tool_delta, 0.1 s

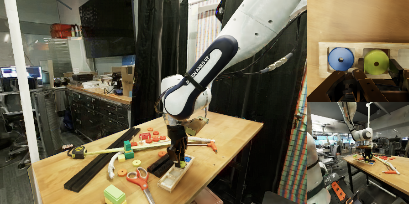R 96 396 556, 11 99 -8, -57 0 -82, 35. Camera 423, -1 25 97, 100 3 0

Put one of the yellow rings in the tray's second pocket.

R500500500500500500470
